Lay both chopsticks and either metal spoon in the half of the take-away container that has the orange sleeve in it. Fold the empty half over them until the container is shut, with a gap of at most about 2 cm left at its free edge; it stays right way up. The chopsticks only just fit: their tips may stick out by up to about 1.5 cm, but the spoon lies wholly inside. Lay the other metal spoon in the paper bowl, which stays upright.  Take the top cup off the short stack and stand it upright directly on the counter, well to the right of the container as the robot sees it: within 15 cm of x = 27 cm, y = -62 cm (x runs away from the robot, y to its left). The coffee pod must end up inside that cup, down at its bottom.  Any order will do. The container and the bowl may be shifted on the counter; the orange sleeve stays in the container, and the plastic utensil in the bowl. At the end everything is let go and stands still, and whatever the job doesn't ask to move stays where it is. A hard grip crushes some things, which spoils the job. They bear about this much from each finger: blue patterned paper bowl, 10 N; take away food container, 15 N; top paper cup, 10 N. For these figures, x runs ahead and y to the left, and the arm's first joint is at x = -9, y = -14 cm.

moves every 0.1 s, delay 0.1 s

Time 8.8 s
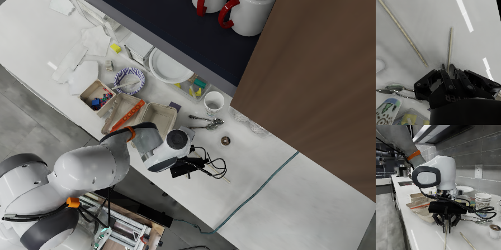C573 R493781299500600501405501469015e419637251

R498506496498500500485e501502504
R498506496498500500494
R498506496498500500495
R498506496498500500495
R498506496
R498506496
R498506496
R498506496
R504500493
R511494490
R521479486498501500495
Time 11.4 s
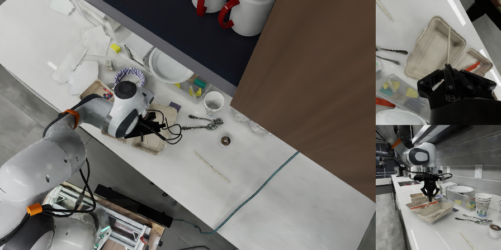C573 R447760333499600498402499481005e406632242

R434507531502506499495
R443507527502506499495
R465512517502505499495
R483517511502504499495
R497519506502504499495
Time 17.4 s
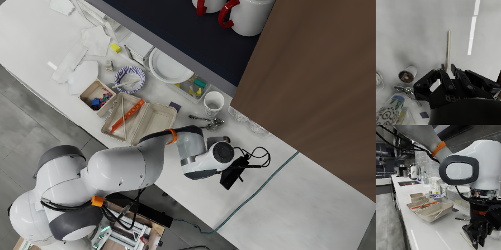C573 R530775285500600500434500425028e433646256

R498498500
R498499500
R499499500
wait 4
R498508498500498500500
R497517496500495500500
R497523496500495500500
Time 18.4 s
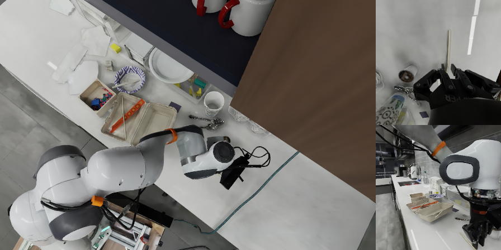C573 R529775286499600500436500423028e434646256

R499528495499496499500
R502523496
R504517498
R505510499
R506506499
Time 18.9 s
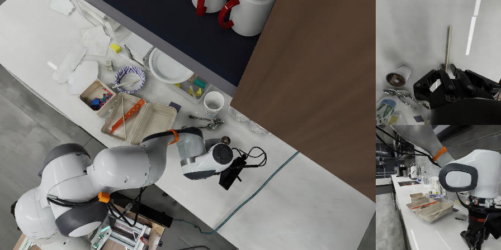C573 R527781285497600499438498422028e435648258

R500500500500500500500
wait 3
R500500500500500500472
R500500500500500500472
R500500500500500500475
R500500500500500500485
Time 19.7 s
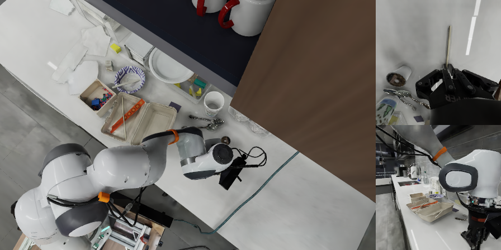C573 R527781285497600500438498422006e435648258

R500500500500500500494
R500500500500500500495
R500500500500500500495
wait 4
R498488501
R497476501
R482462511500504500495
R467451519499507500495
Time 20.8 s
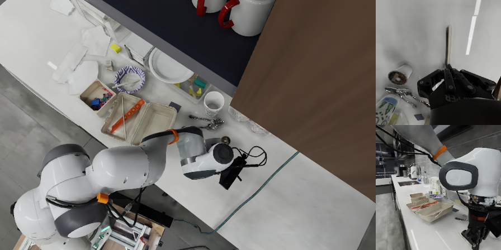C573 R527777286497600501438498422005e432645256

R447447529499511499495
R431449535499513499495
R420455537499516499495
R416460535499518499495
R415468534499520499495
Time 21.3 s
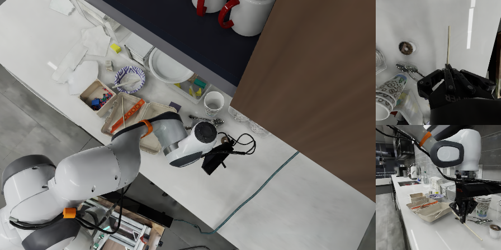C573 R506759302497600500426498432005e420637247

R415474534500521499495
R415487534500522499495
R415497534499522499495
R416507534499522499495
R419513536499522498495
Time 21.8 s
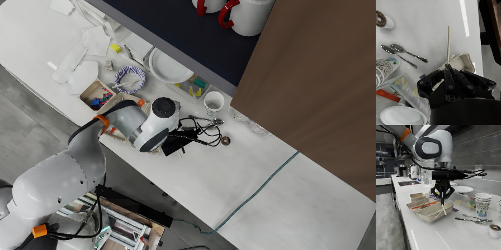C573 R474753318495600500412496454005e410632238

R422515539500521497495
R424516541501520496495
R426517542501519496495
R427518544501518497495
R436520541501516497495
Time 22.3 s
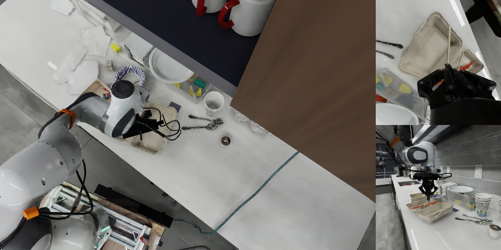C573 R443758334496600500403496475005e405632240

R445524538501513497495
R465529528502510498495
R482533520502507498495
R497534513501505499495
R503534509501504499495
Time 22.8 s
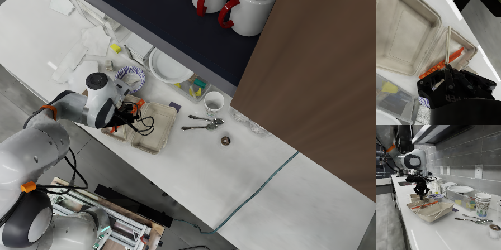C573 R427766342497600500401497484005e403633247

R503525508501503499495
R503516508502502499495
R503509508502502498495
R503505508502501498495
R503504507
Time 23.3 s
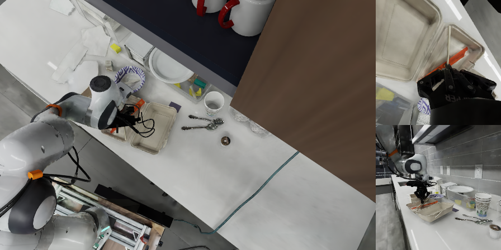C573 R427771342497600499401497486005e403634251

R503504507
R502505505
R501504504
R501503502
hold
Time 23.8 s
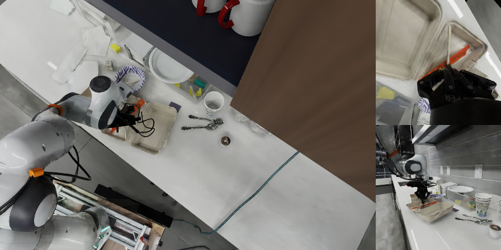C573 R427772344498600501401498487005e403635252

R502500500
R502499499
R502499499
hold
hold
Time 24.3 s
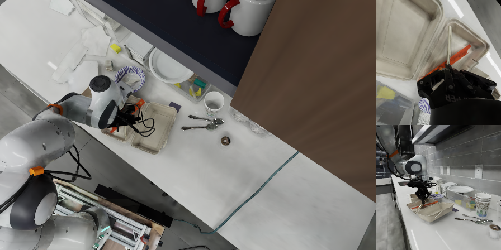C573 R428772344498600501401498487005e403635253

hold
hold
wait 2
R499498499500500501519
R499498499500500501519
R499488499500500501518
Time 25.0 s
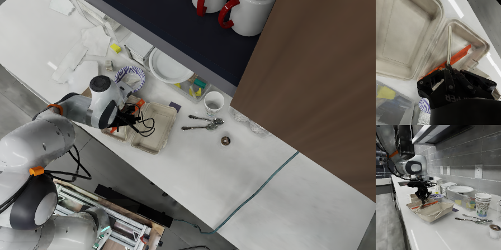C573 R428772344498600501401499487015e403635252

R500477499500500501508
R513472496500503501500
R525471491500506501500
R550474485501517500500
R568479481501527500500
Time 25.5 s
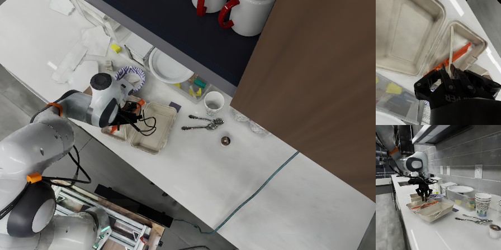C573 R434765345499600504400499493024e404634249

R581482478501538500500
R586484478502545500500
R583484480502549500500
R580483483503551499500
R577485487503552498500
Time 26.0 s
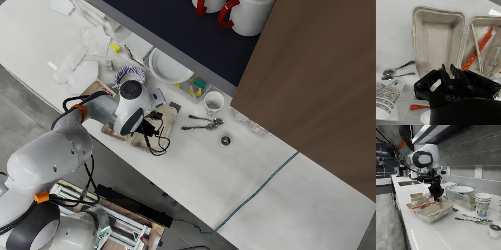C573 R467758337504600509412499548024e409634247

R577488490502553498500
R580500491501553497500
R584512491500553497500
R586527491499550497500
R586538493499547497500
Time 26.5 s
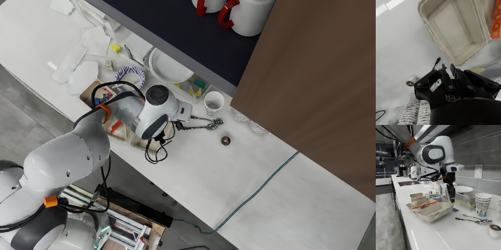C573 R496755332513599507462499592024e414637252

R571546498499537497500
R556551502499528498500
R534539506499516499500
R519526507500509500500
R509512507501504500500
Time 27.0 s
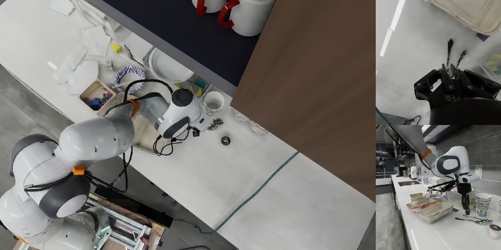C573 R515769329518598499495502600024e421645266

R505504506502502501500
R502501504
R501502502
R501504501
R500504500
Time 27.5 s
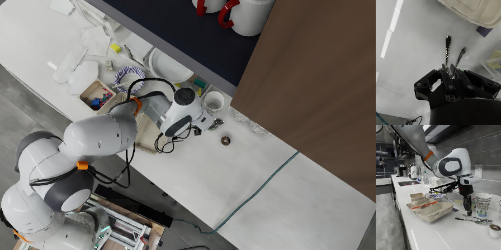C573 R516769331518598500498500600024e422647268

R500504501
R499503501
R499501501
hold
hold
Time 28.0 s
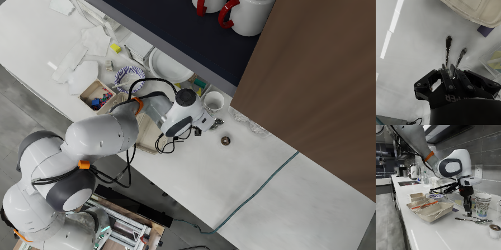C573 R516771331517599500497500600024e423648269

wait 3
R500507501
R500514502
R501522502
R503527503
R505526502
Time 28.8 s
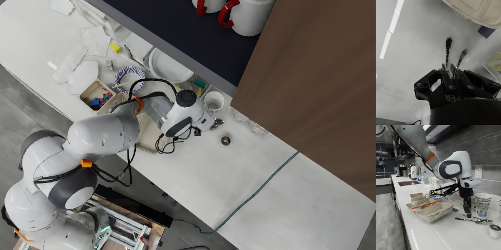C573 R516775331516599501497500600024e424649270

R506523502
R506515502
R505507502
R504502502
R502500502
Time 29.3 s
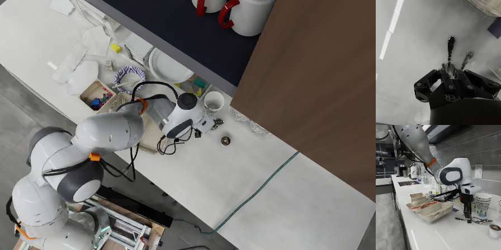C573 R517780331516599500497500600024e426652273

R502500502
hold
hold
hold
hold
hold
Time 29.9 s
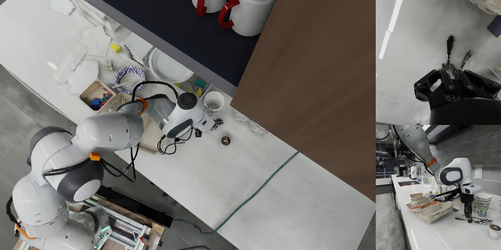C573 R517780332517599501497500600024e426653273

hold
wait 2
R499500500500500500476
R499500500500500500476
R499500500500500500479
R499500499500500500489
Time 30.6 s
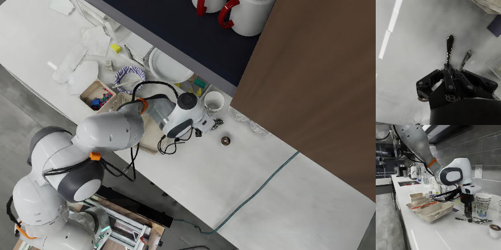C573 R517780332517599501497500600007e426652273

R499500499500500500493
R499500499500500500493
R499500499500500500493
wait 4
R498486498
R498472496
R493447493500495500493
R488426489499490501493
R470420486498484503493
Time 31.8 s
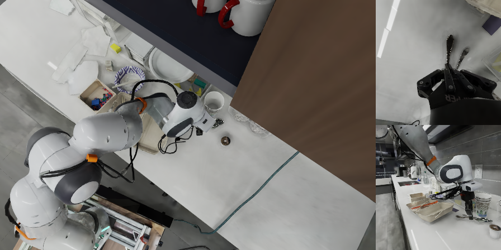C573 R518772333519598503493499600007e423649269

R455422484498481505493
R434448488497477505493
R419473492497474505493
R408495497496471505493
R403506501495469505493
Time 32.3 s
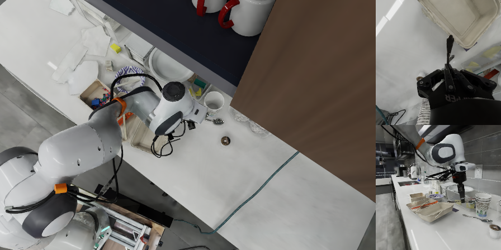C573 R499754334513599507465499594007e415638255

R403505505496468504493
R406499507497468503493
R409497508497470502493
R412496508498471501493
R413500507498476500493
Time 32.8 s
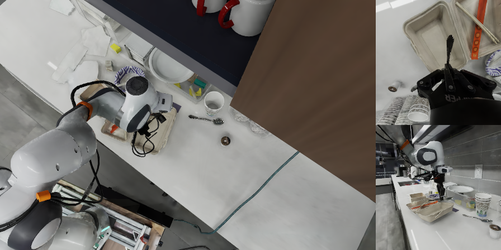C573 R462757341505600506432499573007e408634247

R415503507498481500493
R419507507499488499493
R423510508499494498493
R439513506
R454516504
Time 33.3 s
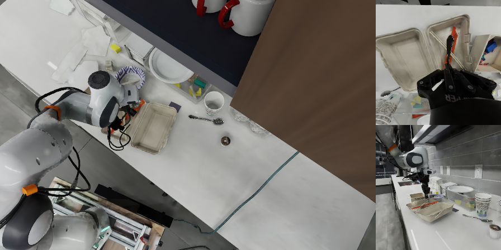C573 R429761346502600505420499560007e403633246

R478520501
R495525500500502498493
R504526499500502498493
R506525500500503498493
R506516500500503498493
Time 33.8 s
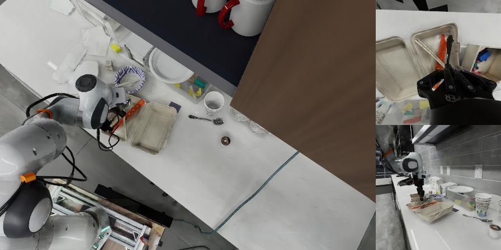C573 R423769346503600506419499559007e401634249

R505509500
R505502500
R504499500
R504499500
R504499500
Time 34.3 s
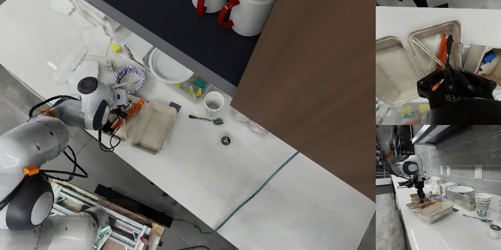C573 R423771347504600506420500560007e401634252

R504499500
R504499500
R504499500
R503499500
hold
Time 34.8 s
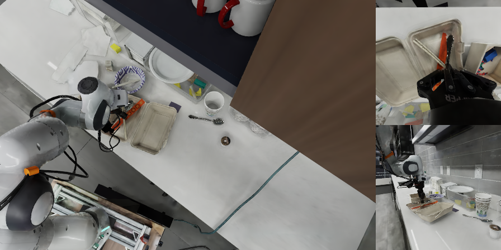C573 R424771346505600506421500561007e401634252

hold
hold
hold
R499498500500499501527
R499498500500499501527
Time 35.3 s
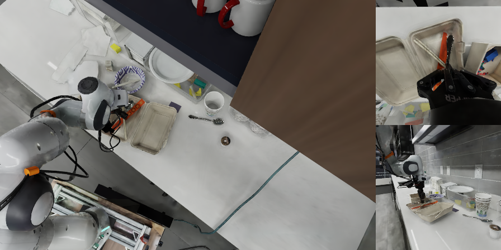C573 R424771346505600506421500561007e401634251

R499487499500499501526
R498476498500499501517
R508471496500501500508
R518469493499502500500
R543473489500506498500
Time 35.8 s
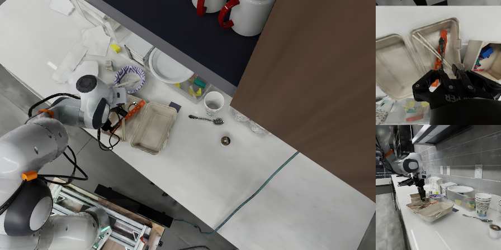C573 R426765348505600508421499562034e402633249

R563477488502509497500
R579483487503512495500
R586486489504514494500
R588488494506516493500
R588490499507517492500
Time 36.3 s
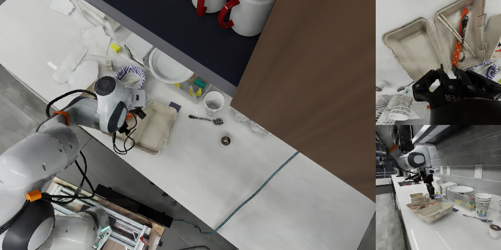C573 R455757344513598512432500573034e406633245

R588494503507518491500
R589498507506518491500
R591506504505517491500
R592512501504516491500
R587529500502513492500
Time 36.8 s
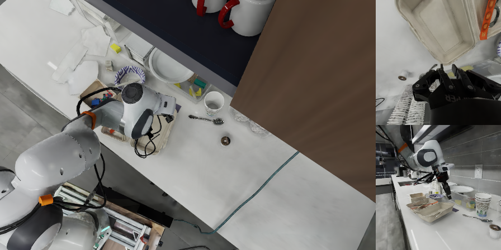C573 R489753342527595517450499587034e412636250

R581545501501511493500
R561555507501507496500
R545560513500503498500
R526546515
R513529514
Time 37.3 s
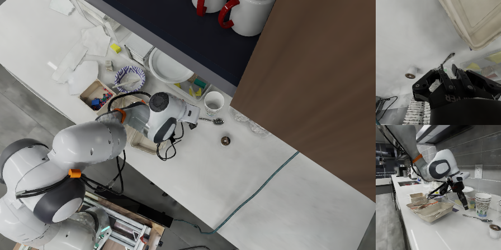C573 R511769340535593515459501591034e419643263

R505514512
R501504509
R500502507
R499503505
R499504503
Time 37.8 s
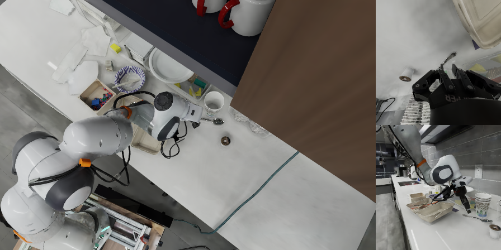C573 R513771343535593515459500591034e421647268

R499504501
R500504501
R500503500
hold
hold
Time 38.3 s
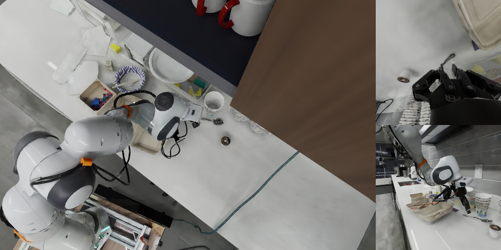C573 R513772343534593515458500591034e422647269

hold
hold
hold
R502506500500501500510
R504513500500501500510
R506519501500502500508
